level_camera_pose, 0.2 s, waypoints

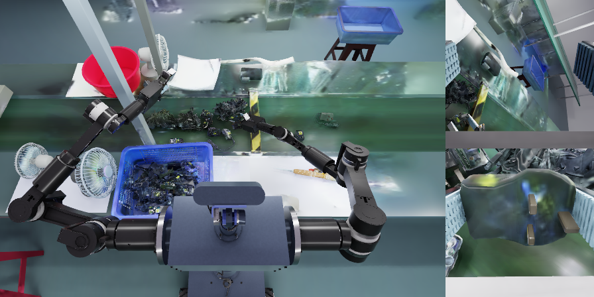R 63 1194 866, -57 53 63, 75 2 66, 72. L -227 770 763, 35 30 88, 47 -87 11, 82. Camera 1266, -1 87 49, 100 1 0
R516798467443553563575502566072 L443693441535530588547413511082

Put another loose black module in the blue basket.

R515788470444553564575498567066 L443693441536530588547412511084
